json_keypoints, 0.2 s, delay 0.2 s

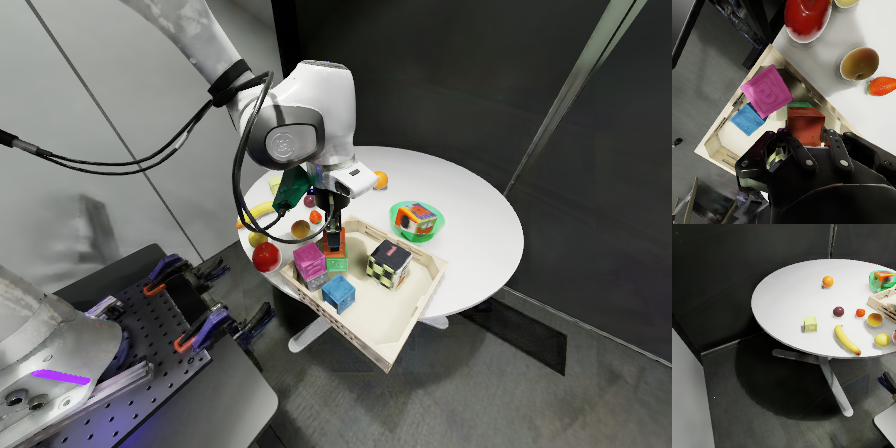R 479 -192 96, 1 -1 -100, 76 65 0, 48. Camera 204 -440 468, 57 50 -65, 64 -76 -2
{"arm": {"points": [478.2, -191.4, 215.8, 453.2, -214.2, 95.8, 505.1, -169.8, 95.9]}}

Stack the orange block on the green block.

{"arm": {"points": [481.7, -193.2, 212.8, 443.6, -226.1, 92.9, 519.8, -161.0, 92.7]}}
